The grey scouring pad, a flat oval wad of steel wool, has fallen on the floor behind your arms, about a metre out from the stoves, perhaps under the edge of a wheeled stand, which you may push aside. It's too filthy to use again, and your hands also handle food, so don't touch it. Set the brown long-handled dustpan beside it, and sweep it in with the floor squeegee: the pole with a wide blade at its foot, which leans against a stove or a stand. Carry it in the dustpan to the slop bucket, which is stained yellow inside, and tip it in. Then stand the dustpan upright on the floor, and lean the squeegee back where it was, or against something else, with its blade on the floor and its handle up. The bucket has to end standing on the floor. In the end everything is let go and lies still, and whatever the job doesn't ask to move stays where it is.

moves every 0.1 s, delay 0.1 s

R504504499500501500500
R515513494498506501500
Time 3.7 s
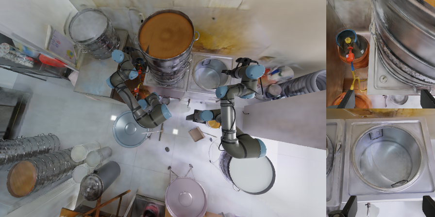C581 R630702355511588546597500477087 L424702393508588546599500484087

R531528486497512502500
R546542476495518503500
R557556465495523503500
R563564452494527505500
R564571439493530506500
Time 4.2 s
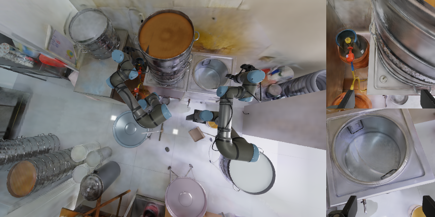C581 R652724340519592534585502447087 L424702393508588546599500484087

R560573427493532507500
R551574419494532507500
R539572414495532507500
R527567414496530508500
R515559420496527507500
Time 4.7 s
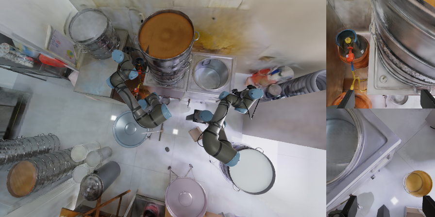C581 R671753307521596517554503416087 L424702393508588546599500484087

R506549432498523506500
R500537448498517505500
R499523468500511503500
R499510486500505502500
R500503497
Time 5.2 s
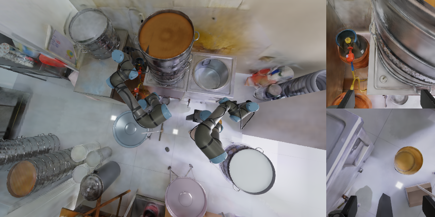C581 R672769286518598510531504405087 L424702393508588546599500484087

hold
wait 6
R502501498500501500500
R506506491499505500500
R512513480499511501500
R518521466499517503500
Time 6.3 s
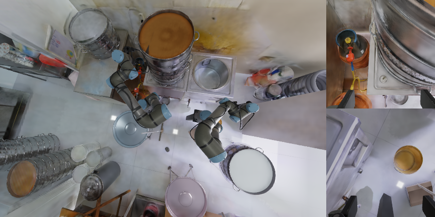C581 R675771281518598508523504403087 L424702393508588546599500484087

R520530453499522504500
R520536441499526505500
R516542431499529505500
R509547421500532505500
R498551415500533505500
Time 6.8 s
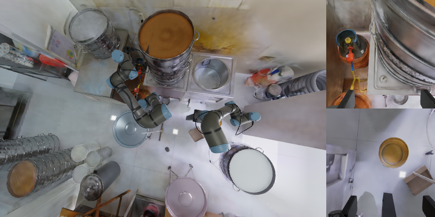C581 R683788253513599501480504402087 L424702393508588546599500484087

R487552411500534506500
R476553412501534506500
R465552417502533506500
R457550425502532505500
R452546435502529505500
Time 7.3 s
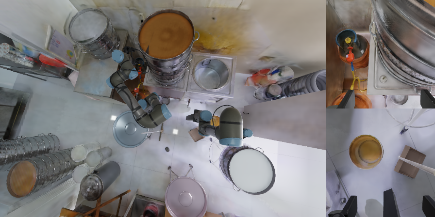C581 R673809218505600499437502422087 L424702393508588546599500484087

R452541447502526504500
R455534460502521503500
R464525472501516502500
R476515484501510502500
R489507493500504501500
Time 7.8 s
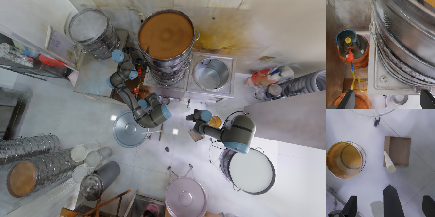C581 R655823200500600500416500445087 L424702393508588546599500484087

R496502499
hold
R498501501
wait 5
R501504499
R505514497
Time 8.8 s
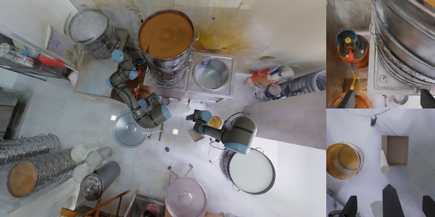C581 R654824200500600500416500446087 L424702393508588546599500484087

R510528493
R513542490500501500500
R511552490
R507557492
R503555494500501500500
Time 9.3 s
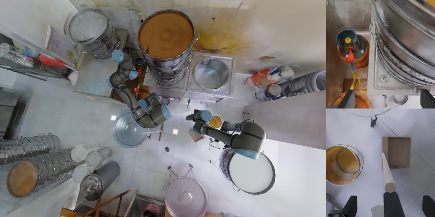C581 R658842197500600500416500446087 L424702393508588546599500484087

R499547496
R498532498
R499515499
R501503499
hold
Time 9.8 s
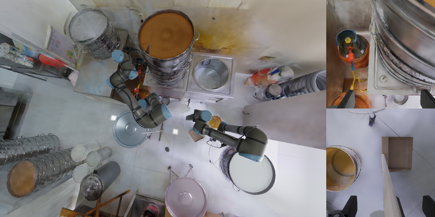C581 R658855196500600500415500447087 L424702393508588546599500484087

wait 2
L496502499500498500500
L484509496498494500500
L465519491496487500500
L447529484494481500500
L435537474493475500500
L427543464492470500500
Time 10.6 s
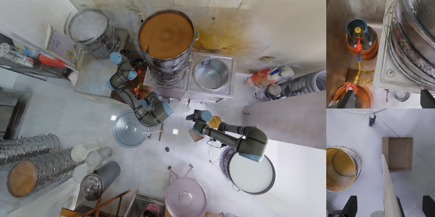C581 R658855196500600500415500447087 L408711388498591541600500504087

L423549452491466500500
L424553441490463499500
L430555431490461498500
L439555424490460497500
L450554419490461496500
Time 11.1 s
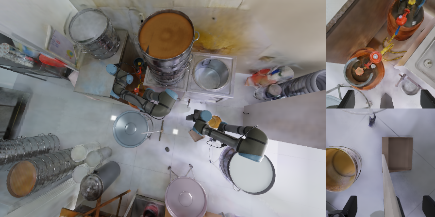C581 R658855196500600500415500447087 L373737357482597518578503563087

L463552418490462496500
L475548421491464495500
L486544428492467496500
L493538437494472496500
L499532448495477496500
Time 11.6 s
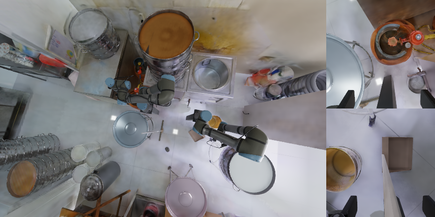C581 R658855196500600500415500447087 L365756327484599498540509591087

L502523462496482497500
L503514477497489498500
L501506490499495500500
L500502497
hold
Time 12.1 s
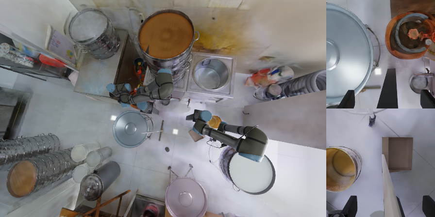C581 R658855196500600500415500447087 L365762316488599492525511596087

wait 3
L498500497500499500500
L493502489499495499500
L485505477499490499500
L478508463498484498500
L474510449498479499500
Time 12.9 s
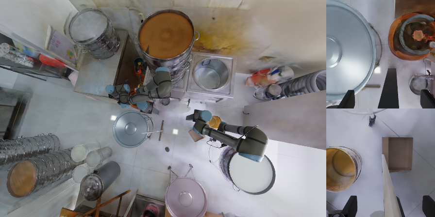C581 R658855196500600500415500447087 L361764310490599490515512598087

L475515436498474498500
L479517424498471498500
L487522414498468497500
L498525405497466496500
L510529400497464496500
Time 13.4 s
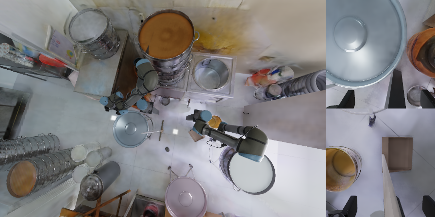C581 R658855196500600500415500447087 L353772275499599483470516594087

L524532399498463496500
L537534402498463496500
L550535408499463496500
L561535417499464495500
L568535428499466496500
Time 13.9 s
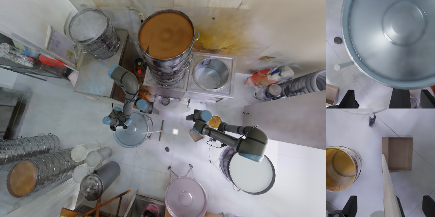C581 R658855196500600500415500447087 L373788229517598486422522559087

L570533441499469496500
L568531453500472497500
L563527466501475497500
L554523476500480497500
L542516483500485498500
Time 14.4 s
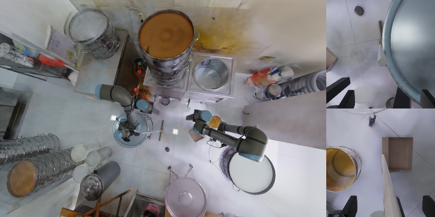C581 R658855196500600500415500447087 L399800212525597493407526526087

L526510491500491499500
L512505496500496500500
L502501498
hold
hold
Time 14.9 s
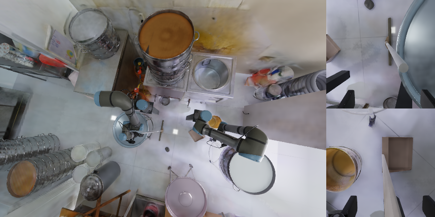C581 R658855196500600500415500447087 L406802210527596495406527519087

hold
L500505499
L499517496
L499533491
L498548490
L498556492
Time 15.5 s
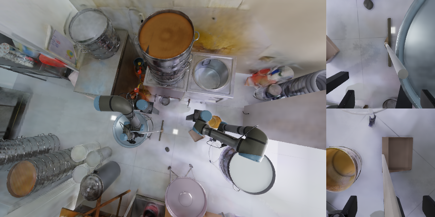C581 R658855196500600500415500447087 L405812207527596495406527519087

L498559497
L498555501500499500500
L498546504
L499530504
L499514503
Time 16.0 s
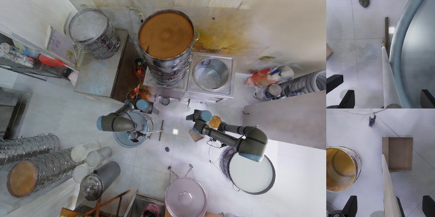C581 R658855196500600500415500447087 L405834207527596495405527518087

L500504501
hold
hold
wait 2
R500500500500501500460 L500500500500500500460
R500500500500501500460 L500500500500500500460
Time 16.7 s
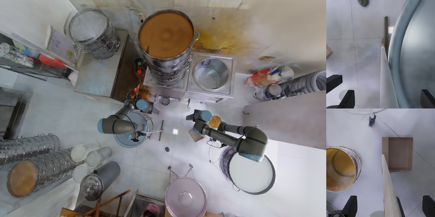C581 R658855196500600500415500447079 L404835207527596495405527518077

R500500500500500500460 L500500500500500500460
R500500500500500500460 L500500500500500500460
R500500500500500500460 L500500500500500500460
R500500500500500500460 L500500500500500500460
R500500500500500500464 L500500500500500500472
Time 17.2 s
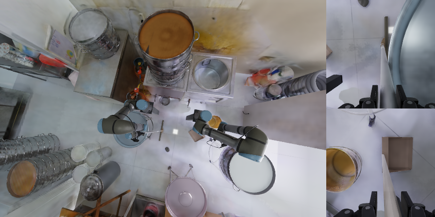C581 R658855196500600500415500448020 L404835207527596495405527518022

R500500500500500500480 L500500500500500500478
R500500500500500500481 L500500500500500500478
R500500500500500500481 L500500500500500500478
R500500500500500500481
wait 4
R500496500 L502496500
R500492500 L505493499
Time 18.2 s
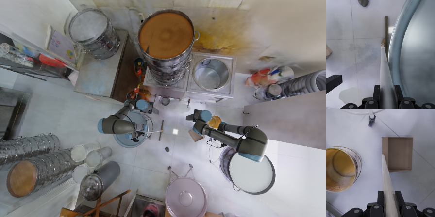C581 R658855196500600500415500448019 L405835207527596495405527518022

R500488500 L507489499
R499487501 L508489498
R499486501 L509487498
R499485501 L510487497
R499485500 L510486497
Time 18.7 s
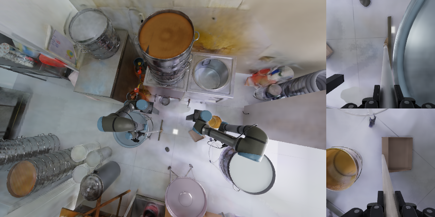C581 R658849196500600500415500448019 L408830207526596495405527518022

R499485500 L509487497
R500490500 L506491498
R500495501 L502496499
R499500501
hold
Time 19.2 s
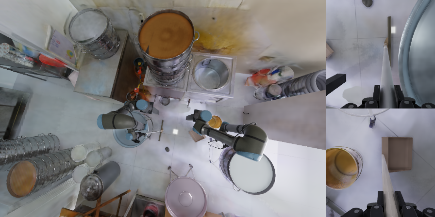C581 R658845196500600500415500448019 L410827206526596495406527519022

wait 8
L501500499500501500490
L501500496499504500490
L502500491498509501490
L503501486497513501490
L505501483496517501490
L506500481495520499490
L507498480494522498490
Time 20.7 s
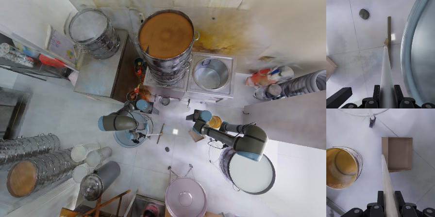C581 R658845196500600500415500448018 L412827200524596484411528536022

L508496479493524497490
L509494479493524496490
L509492480493524494490
L509491482493523492490
L509490484493522492490
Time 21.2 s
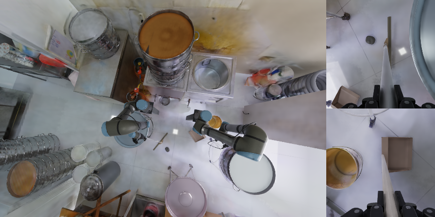C581 R658845196500600500415500448018 L415823191522591465432540562022

L508491487494519492490
L507491489496516493490
L505493492497512494490
L504495495498507496490
L501499498499503499490
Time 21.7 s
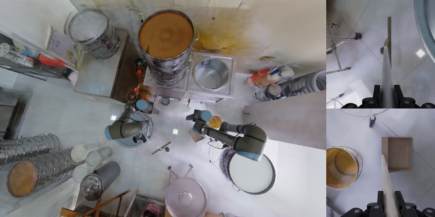C581 R658845196500600500415500448018 L418819186521586454453550573022

hold
hold
hold
hold
hold
